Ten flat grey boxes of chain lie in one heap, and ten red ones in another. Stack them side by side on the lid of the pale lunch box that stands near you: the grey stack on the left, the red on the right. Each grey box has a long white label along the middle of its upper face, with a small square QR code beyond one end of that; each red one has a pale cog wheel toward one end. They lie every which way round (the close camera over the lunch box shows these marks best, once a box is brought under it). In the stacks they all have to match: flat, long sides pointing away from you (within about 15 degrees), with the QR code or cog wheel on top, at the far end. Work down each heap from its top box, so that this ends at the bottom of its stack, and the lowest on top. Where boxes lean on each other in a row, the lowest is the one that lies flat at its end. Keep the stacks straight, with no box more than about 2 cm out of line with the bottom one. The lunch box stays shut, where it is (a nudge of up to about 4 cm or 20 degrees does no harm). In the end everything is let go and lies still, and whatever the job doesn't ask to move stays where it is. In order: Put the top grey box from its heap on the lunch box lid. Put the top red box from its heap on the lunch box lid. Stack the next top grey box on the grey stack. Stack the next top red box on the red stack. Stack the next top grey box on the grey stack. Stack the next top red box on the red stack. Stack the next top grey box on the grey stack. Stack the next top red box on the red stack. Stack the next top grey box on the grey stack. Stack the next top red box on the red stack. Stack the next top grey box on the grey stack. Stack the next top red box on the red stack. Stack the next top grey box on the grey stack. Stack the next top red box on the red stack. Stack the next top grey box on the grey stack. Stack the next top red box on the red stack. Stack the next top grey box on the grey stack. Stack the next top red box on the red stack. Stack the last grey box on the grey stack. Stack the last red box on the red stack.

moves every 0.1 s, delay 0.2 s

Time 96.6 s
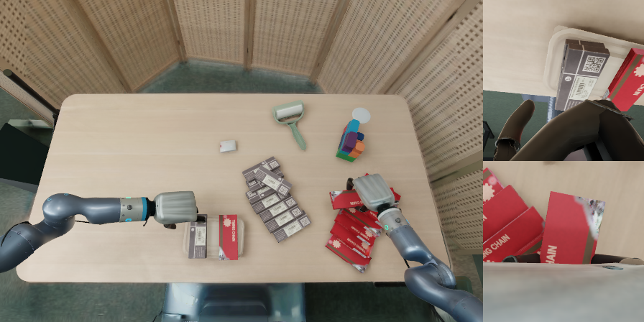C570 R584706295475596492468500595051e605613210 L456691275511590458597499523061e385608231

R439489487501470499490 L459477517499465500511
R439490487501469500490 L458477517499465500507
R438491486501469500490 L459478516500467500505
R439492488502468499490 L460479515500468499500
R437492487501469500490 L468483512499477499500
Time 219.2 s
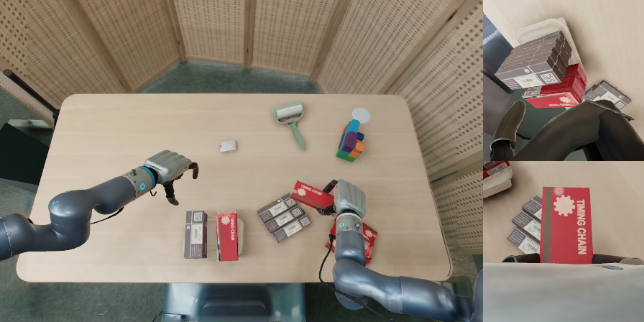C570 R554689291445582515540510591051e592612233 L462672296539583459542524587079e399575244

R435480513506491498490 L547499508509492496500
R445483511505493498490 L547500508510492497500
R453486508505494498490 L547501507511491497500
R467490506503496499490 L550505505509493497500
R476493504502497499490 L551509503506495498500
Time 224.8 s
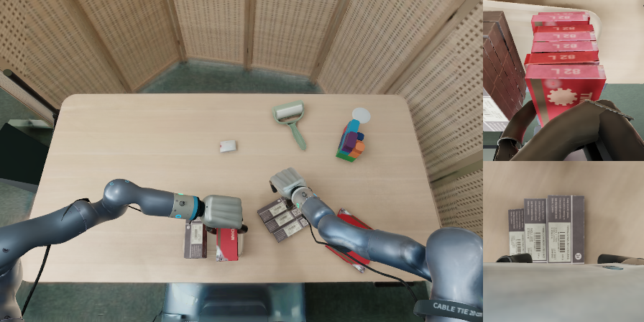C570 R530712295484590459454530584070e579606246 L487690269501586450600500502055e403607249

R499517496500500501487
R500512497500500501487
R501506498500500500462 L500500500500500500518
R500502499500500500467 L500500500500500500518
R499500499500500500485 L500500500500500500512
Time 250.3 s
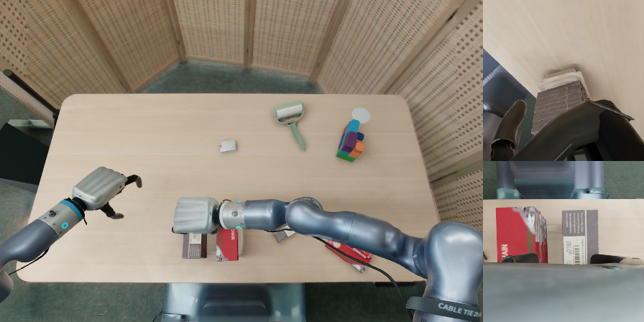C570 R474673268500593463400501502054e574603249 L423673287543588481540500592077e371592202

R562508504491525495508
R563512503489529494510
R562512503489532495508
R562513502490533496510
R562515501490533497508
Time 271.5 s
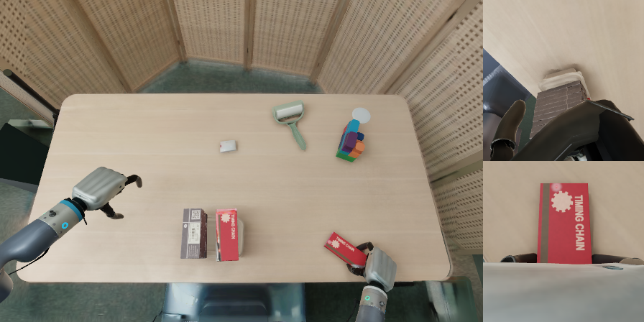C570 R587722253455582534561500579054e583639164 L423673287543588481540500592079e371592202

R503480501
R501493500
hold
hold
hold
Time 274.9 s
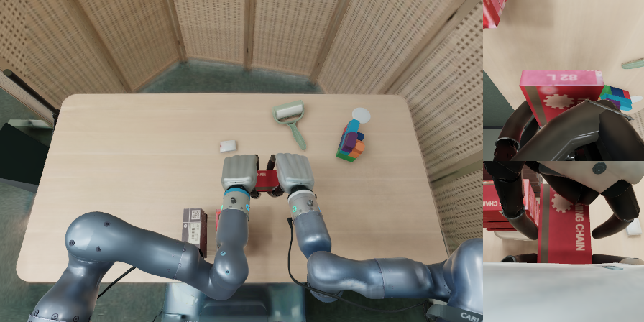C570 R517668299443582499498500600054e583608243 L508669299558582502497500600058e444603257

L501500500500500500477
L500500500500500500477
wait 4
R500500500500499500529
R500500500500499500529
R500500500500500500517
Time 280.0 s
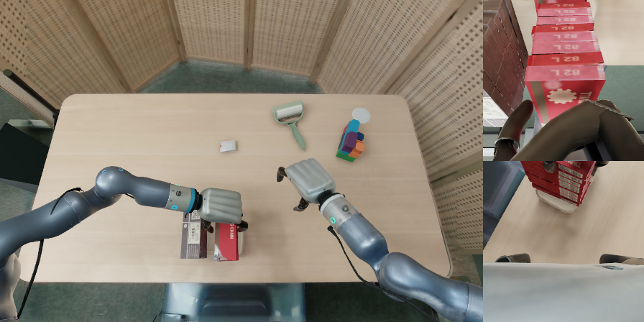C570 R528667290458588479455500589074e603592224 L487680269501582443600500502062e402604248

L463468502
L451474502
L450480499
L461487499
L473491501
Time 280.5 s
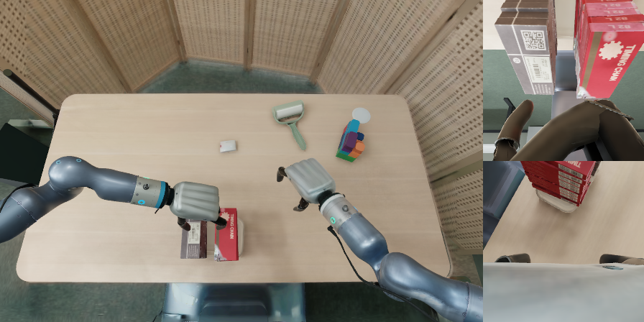C570 R528667290458588479455500589074e603592224 L472666269501582443600500502062e393594243

L488495500
L496498501
hold
hold
hold
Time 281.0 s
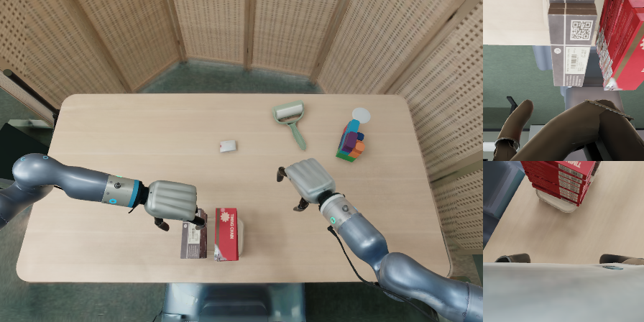C570 R528667290458588479455500589074e603592224 L462663269501582443600500502062e389592239

hold
hold
hold
hold
hold
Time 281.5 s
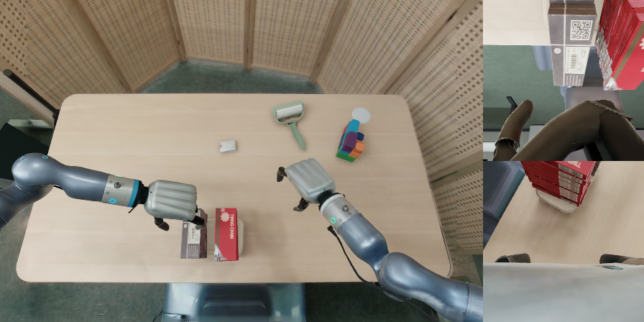C570 R528667290458588479455500589074e603592224 L462663269501582443600500502062e389592239

hold
hold
hold
hold
hold
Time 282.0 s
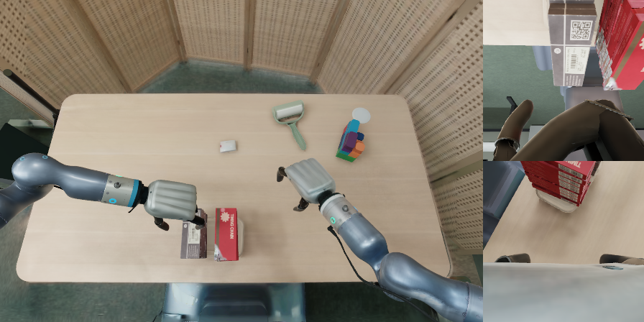C570 R528667290458588479455500589074e603592224 L462663269501582443600500502062e389592239

hold
hold
hold
hold
hold
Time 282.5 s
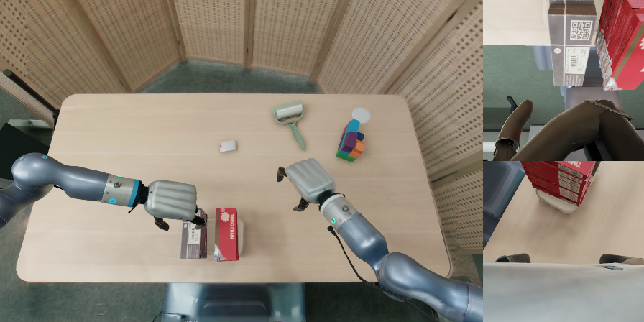C570 R528667290458588479455500589074e603592224 L462663269501582443600500502062e389592239

done
